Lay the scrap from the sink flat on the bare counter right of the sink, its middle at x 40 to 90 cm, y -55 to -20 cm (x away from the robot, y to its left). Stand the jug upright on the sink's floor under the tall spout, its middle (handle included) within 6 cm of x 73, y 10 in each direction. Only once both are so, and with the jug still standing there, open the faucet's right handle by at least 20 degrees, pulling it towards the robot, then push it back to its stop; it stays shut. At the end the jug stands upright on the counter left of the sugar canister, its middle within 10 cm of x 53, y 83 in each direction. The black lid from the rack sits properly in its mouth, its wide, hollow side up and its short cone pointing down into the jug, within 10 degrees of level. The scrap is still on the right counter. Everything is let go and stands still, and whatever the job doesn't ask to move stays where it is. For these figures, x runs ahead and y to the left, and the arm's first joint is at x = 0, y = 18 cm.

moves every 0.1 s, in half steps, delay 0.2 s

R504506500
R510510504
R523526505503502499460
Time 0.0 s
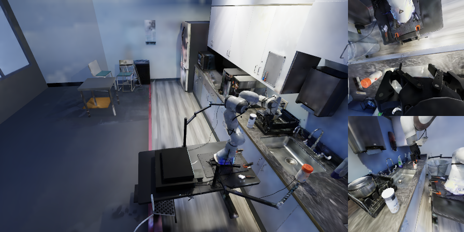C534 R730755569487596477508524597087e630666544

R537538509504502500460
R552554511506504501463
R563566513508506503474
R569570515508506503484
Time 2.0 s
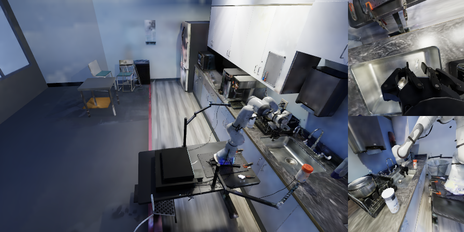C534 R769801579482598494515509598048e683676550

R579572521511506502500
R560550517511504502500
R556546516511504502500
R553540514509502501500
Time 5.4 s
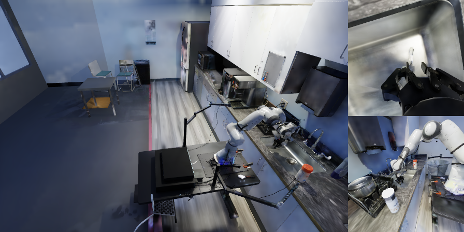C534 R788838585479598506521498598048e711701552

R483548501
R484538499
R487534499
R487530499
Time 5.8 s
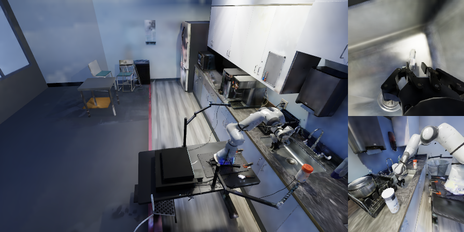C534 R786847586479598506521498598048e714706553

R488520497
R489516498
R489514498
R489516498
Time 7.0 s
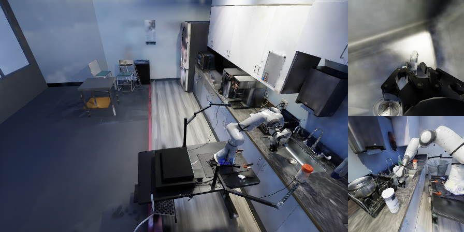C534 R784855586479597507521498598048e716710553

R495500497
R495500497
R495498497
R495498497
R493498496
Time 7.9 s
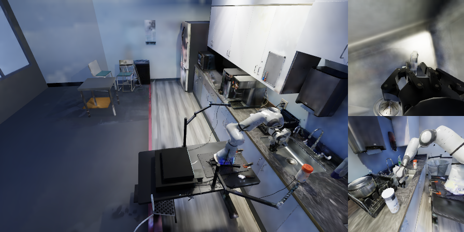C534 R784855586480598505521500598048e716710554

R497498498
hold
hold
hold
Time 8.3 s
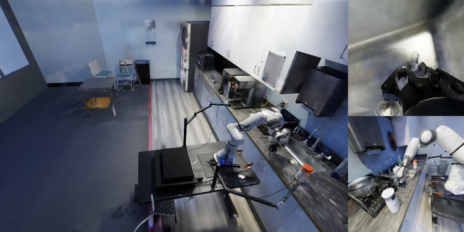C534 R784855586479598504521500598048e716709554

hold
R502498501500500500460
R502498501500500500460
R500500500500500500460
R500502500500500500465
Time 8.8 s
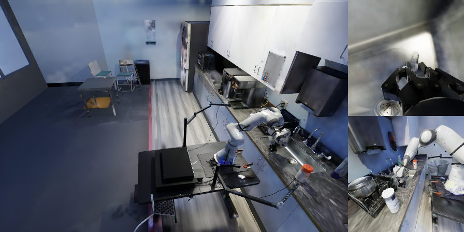C534 R784854586480598504521500598030e716709554

R498502499500500500475
R498502499500500500479
R498502499500500500479
R498502499500500500479
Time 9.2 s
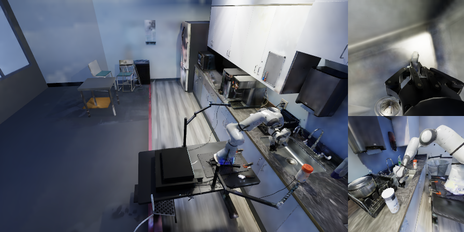C534 R783854586480598504521500598021e715708554

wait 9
R500500500
R501484498
R502470497
R508452479500494500490
R516434467502488501490
R522428446502480501490
R525428430502472501490
R524432423503468502490
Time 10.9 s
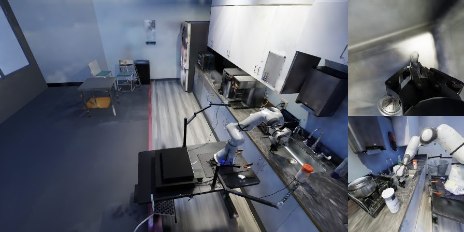C534 R785850582480598503518501598021e714706552

R524436423503468502490
R525440426502468504490
R527440427502466504490
R530440429502466504490
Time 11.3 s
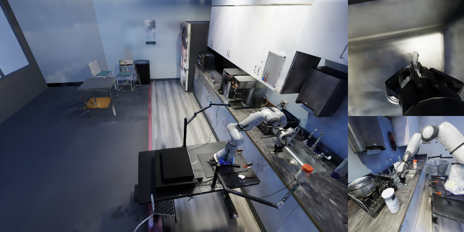C534 R788842569480598500504501600021e712702547

R535438430503466502490
R537438429503466502490
R537438429503466502490
R538438427503466502490
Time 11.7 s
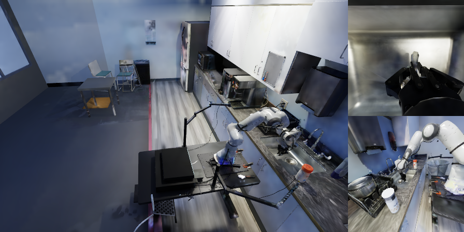C534 R791836557480598497488501599021e711700543

R538440427502466501490
R538440427502466501490
R538440427503466502490
R538438427503468502490
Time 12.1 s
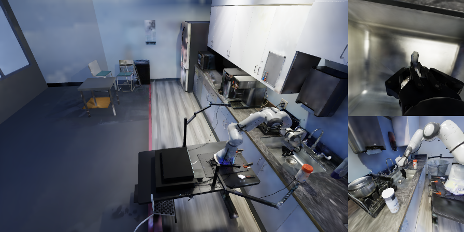C534 R795830545481598493473501596021e710698539

R539438426503468502490
R539438426502466501490
R539440426502466501490
R538440427502466504490
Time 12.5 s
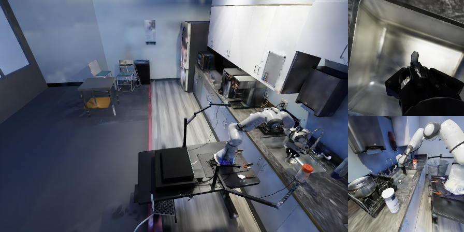C534 R799823532482598491459501591021e709697535

R539440426502466504490
R541438427503466502490
R542440425503468502490
R542442425503468502490
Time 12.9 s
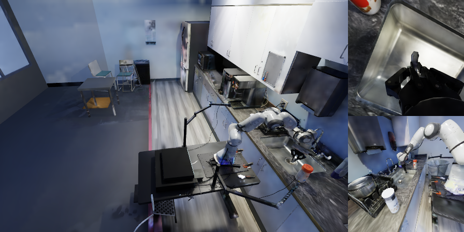C534 R803816519483598487443501582021e708697531

R542442425503468502490
R542444425503466502490
R544446426503466502490
R544450426503468502490
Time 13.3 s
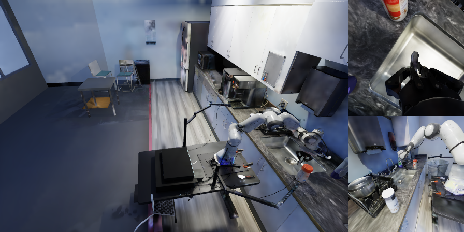C534 R806810508485598485433501574021e707697528

R544454426503468502490
R540470424503474502490
R537484422504480500490
R532504419504486500490
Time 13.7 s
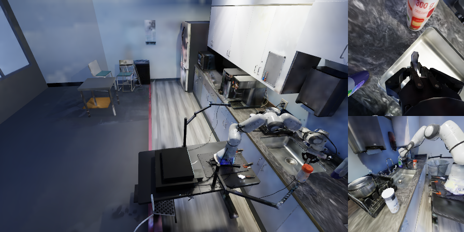C534 R810803496487598482423501564021e707698525

R527516415504492500490
R526524413504494500490
R528526414
R530526415
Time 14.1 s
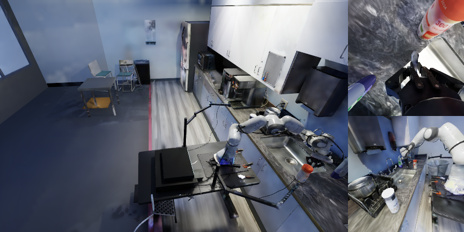C534 R810805483487598483421500561021e709702520

R530522422
R530516441
R529516454
R527516465
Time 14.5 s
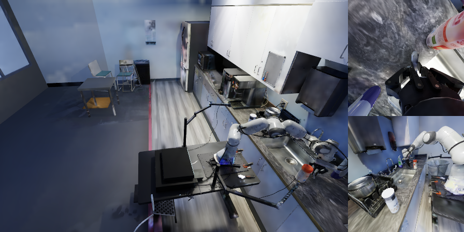C534 R811810471486598483420500561021e711708516

R525516471
R525514475
R523512482
R523510486
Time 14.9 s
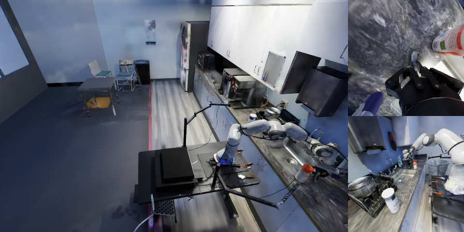C534 R811814467486598483420499560021e712712514

R522510488
R522510488
R521508489
R522506490
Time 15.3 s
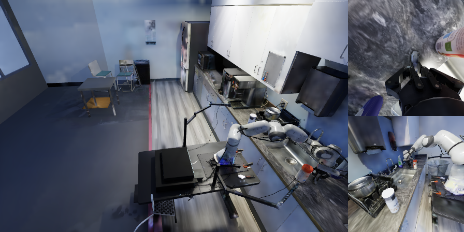C534 R812816466486598483420499561021e713714513

R521506492
R521502492
R521500492
R520500494
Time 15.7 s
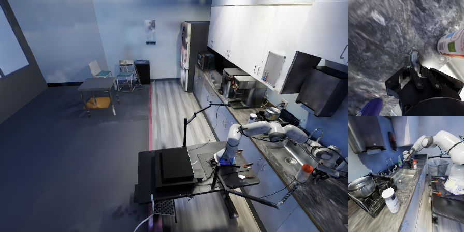C534 R812818465486598483420499561021e713716513

R520500494
R520500494
R520500494
R518500494
R514500497
R509500501
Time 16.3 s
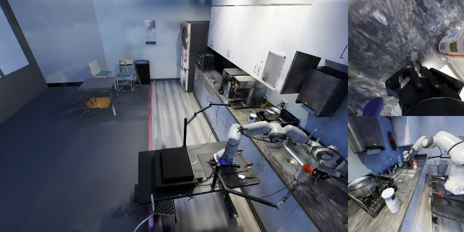C534 R813818464487598483419500559021e714717512

R503500502
R500500504
R497498508
R496498507
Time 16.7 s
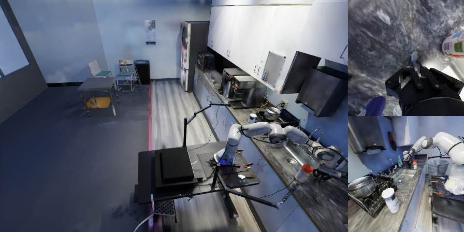C534 R815818464488598483419500559021e714718512

R496498507
R496498507
R496498507
R497498505
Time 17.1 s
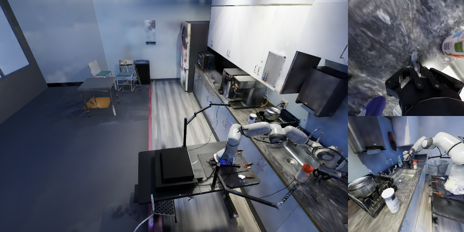C534 R815818464488598483419500559021e714718512

R498498503
hold
hold
hold
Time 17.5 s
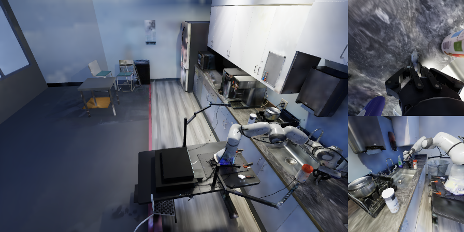C534 R814818464487598484419499559021e714718512

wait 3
R498496499499500502516
R498496499499500502516
R499488502499500502516
R501480503498500499509
R501460510
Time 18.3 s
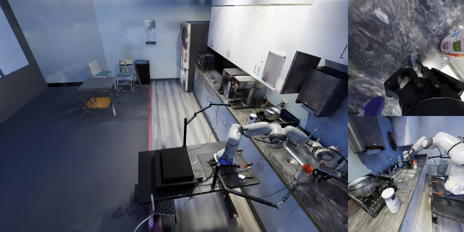C534 R814818465487598484420499559037e714718512

R498444515
R492434532501502498516
R486430545502504497516
R479440564503506495513
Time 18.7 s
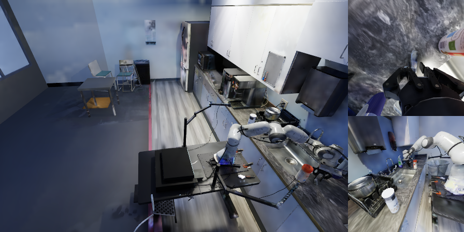C534 R815812466488598484419499559039e713715513

R470450578504510493500
R465460587505512492500
R464466591505514489500
R464468591504514486500
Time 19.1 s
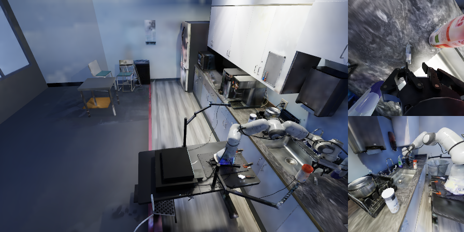C534 R814804476490599488421499561053e710706516

R463470590504516486500
R461470589504516486500
R462468587505516484500
R463468585505516484500
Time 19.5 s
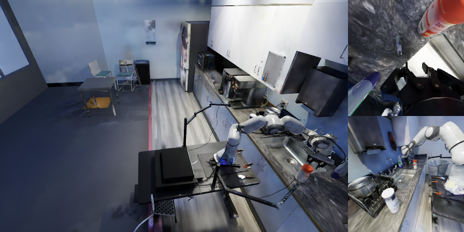C534 R811799490494600493424500565053e704696519

R463468585505516484500
R465468587505516484500
R466468585505516484500
R466466585505516484500
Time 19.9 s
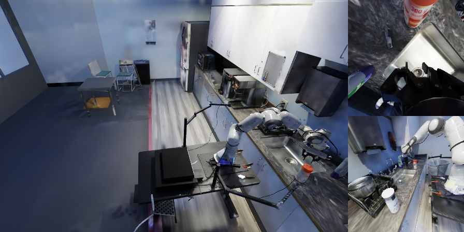C534 R807794506500600498429501570053e697687524

R467466583505516484500
R467464583503516483500
R465464582503516483500
R465462582505516484500
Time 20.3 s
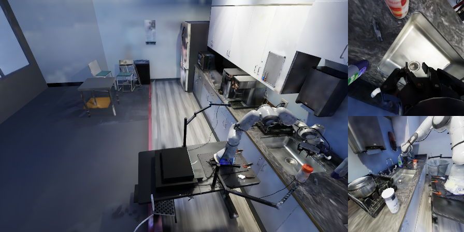C534 R805790517505600502432502573053e691681528

R466462580505516484500
R467462579505516484500
R468462577505516484500
R469462580505516484500
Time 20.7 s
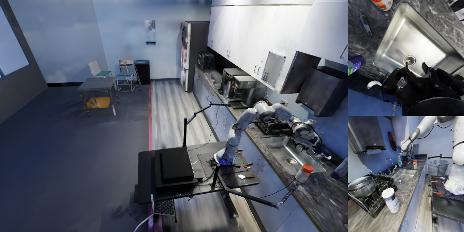C534 R801785531510599506436502577053e684676533

R470462578505516484500
R470460578505516484500
R470460578505516484500
R471460576504516482500
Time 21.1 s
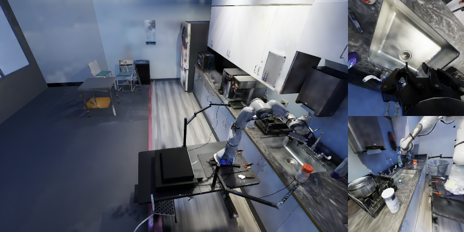C534 R797780544515598509441502581053e677672538

R473460577504516482500
R471460576506516483500
R471460576505518484500
R473460577505518484500
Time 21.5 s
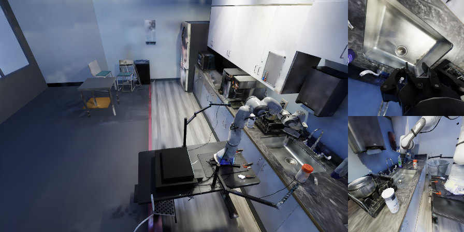C534 R794774558521597511445502584053e669669542

R474460576506516483500
R475460578508516484500
R474460576508516484500
R477458575508516484500
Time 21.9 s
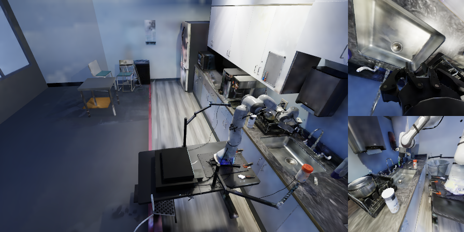C534 R790769571527595514450502587053e663667546

R477458575506516483500
R477458575508516484500
R477460578508516484500
R477458578509516482500
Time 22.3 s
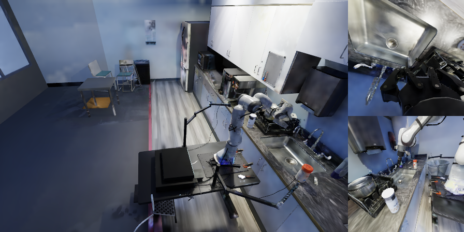C534 R786764584533593515455501589053e656666549

R477458578509516482500
R478462576508516484500
R480464577507516485500
R484472579506512487500
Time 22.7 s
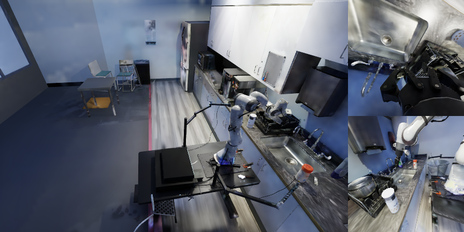C534 R782758599539590518461499592053e651666552

R488480580503510488500
R490488581502508489500
R495492584501506491500
R499494589500504493500
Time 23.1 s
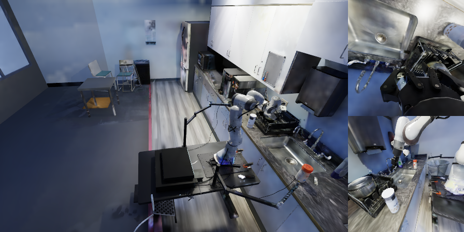C534 R778756610542589518464499593053e649666553

R506496593501502494500
R509496595503502495500
R511498596505502496500
R512496597504504498500
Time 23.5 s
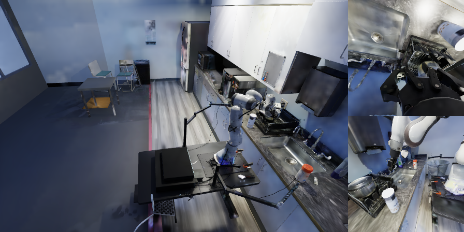C534 R775757624544588516464501593053e651666555

R511496599
R509496600
R507498601
R508498597
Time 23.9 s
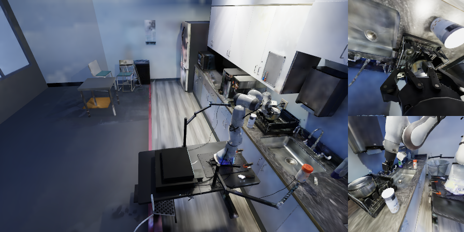C534 R773757639545588516465501594053e659667555

R509498588
R511498577
R514496553
R513496543
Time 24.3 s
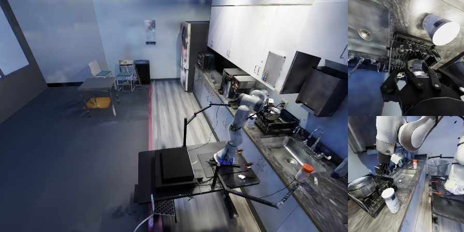C534 R771758650544588516465500594053e666669555

R513496539
R513496536
R511496535
R511496531
